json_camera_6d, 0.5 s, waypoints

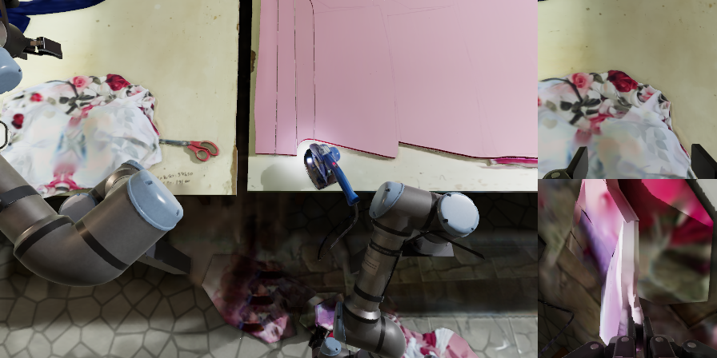R 246 741 1645, 9 -26 96, -65 72 25, 9. L -577 -318 851, 0 -11 99, 100 -1 0, 87. Camera 1979, -1 -37 -93
{"right": {"position": [0.246, 0.741, 1.645], "rotation": [0.753, 0.649, 0.104, -0.651, 0.716, 0.252], "gripper": 0.009}, "left": {"position": [-0.577, -0.318, 0.851], "rotation": [-0.015, -0.994, -0.106, 1.000, -0.015, -0.001], "gripper": 0.087}}

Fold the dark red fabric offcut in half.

{"right": {"position": [0.233, 0.748, 1.665], "rotation": [0.793, 0.608, 0.039, -0.597, 0.762, 0.252], "gripper": 0.000}, "left": {"position": [-0.577, -0.318, 0.851], "rotation": [-0.015, -0.994, -0.106, 1.000, -0.015, -0.001], "gripper": 0.087}}
